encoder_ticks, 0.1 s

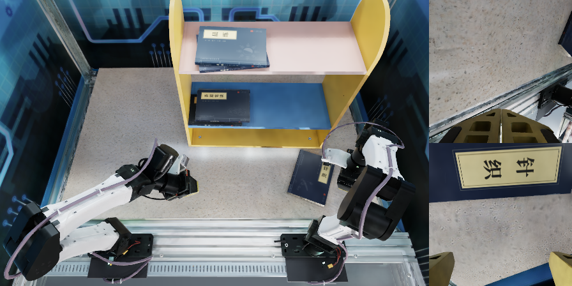R joints -29 84 54 -56 4 -94, 215 -440 71, 4 -9 -99, 90 -43 7, 75. L joints -42 63 34 -25 27 -57, 150 66 101, 7 -68 -73, 6 -73 68, 0. Camera -167 -3 945, 50 1 -86, 0 -100 -1
1713,2999,2666,1410,2091,978,75,1571,2767,2430,1763,2357,1405,0

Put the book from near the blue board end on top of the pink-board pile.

1717,3012,2634,1403,2054,961,75,1571,2767,2430,1763,2357,1405,0
